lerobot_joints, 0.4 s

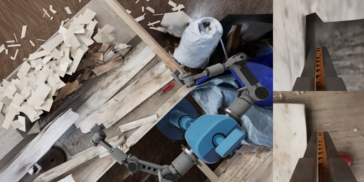R joints -10 75 -81 -100 -85 -18, 391 -188 35, 1 0 -100, -99 11 -1, 0. L joints 5 57 -22 -94 74 107, 549 605 35, 19 -2 -98, -97 11 -20, 0. Camera 523 173 1306, 3 -3 -100, -69 -72 0
{"right_j1.pos": -10.3, "right_j2.pos": 74.9, "right_j3.pos": -80.6, "right_j4.pos": -99.6, "right_j5.pos": -85.4, "right_j6.pos": -18.1, "right_grip.pos": 0, "left_j1.pos": 5.3, "left_j2.pos": 57.3, "left_j3.pos": -22.1, "left_j4.pos": -94.2, "left_j5.pos": 74.0, "left_j6.pos": 107.4, "left_grip.pos": 0}

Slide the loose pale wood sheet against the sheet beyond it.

{"right_j1.pos": -10.9, "right_j2.pos": 75.0, "right_j3.pos": -80.4, "right_j4.pos": -100.1, "right_j5.pos": -85.1, "right_j6.pos": -18.4, "right_grip.pos": 0, "left_j1.pos": 5.8, "left_j2.pos": 57.7, "left_j3.pos": -21.6, "left_j4.pos": -94.3, "left_j5.pos": 73.4, "left_j6.pos": 107.6, "left_grip.pos": 0}
